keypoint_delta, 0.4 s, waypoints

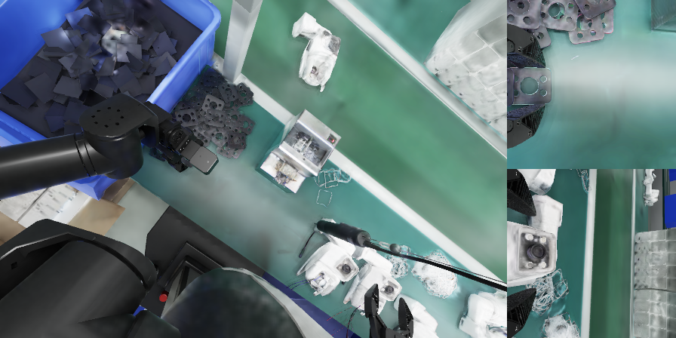R 542 652 -296, 44 47 77, 87 0 -49, 92. L -39 742 89, 23 96 -17, -60 0 -80, 49. Camera 752, 20 98 8, 98 -20 0

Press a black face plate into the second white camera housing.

R502516504540503475457502523 L520494487510499506499498499
